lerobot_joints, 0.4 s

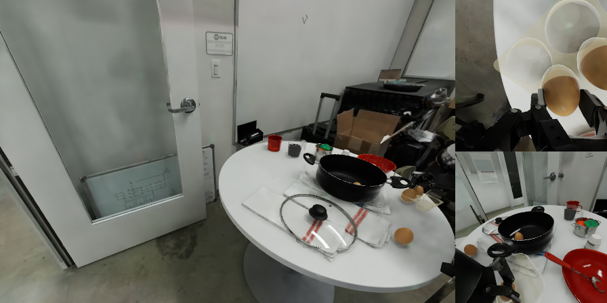R joints -13 46 -16 -151 -2 214 36, 356 -255 50, 22 -28 -94, 84 54 4, 38. Camera 338 711 516, 72 -52 -46, -58 -81 1
{"j1.pos": -13.4, "j2.pos": 46.2, "j3.pos": -16.5, "j4.pos": -150.5, "j5.pos": -2.3, "j6.pos": 214.3, "j7.pos": 36.0, "grip.pos": 45}

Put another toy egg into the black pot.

{"j1.pos": -13.0, "j2.pos": 43.8, "j3.pos": -17.0, "j4.pos": -152.0, "j5.pos": -2.3, "j6.pos": 213.3, "j7.pos": 35.5, "grip.pos": 0}
